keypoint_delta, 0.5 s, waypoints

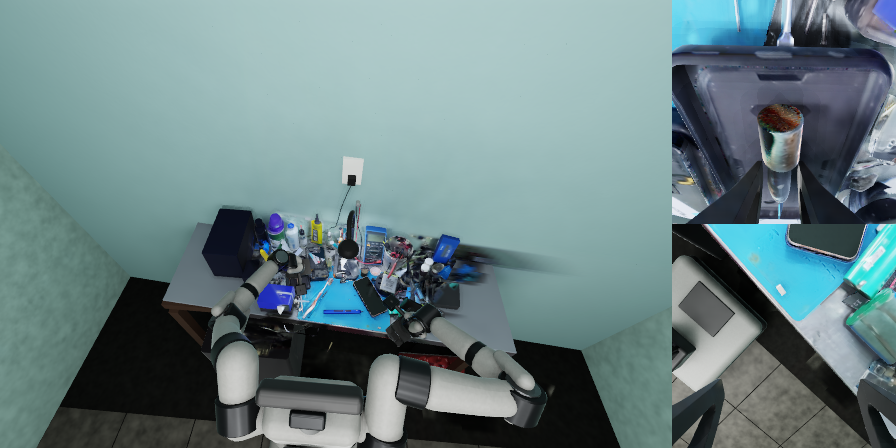R 250 1084 401, -17 97 20, 77 0 64, 84. L -129 1176 667, -5 97 25, -98 0 -21, 22. Camera 1203, 2 78 63, 100 -3 0

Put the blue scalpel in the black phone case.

R500500500498500497505500503 L503483497503499503494500500
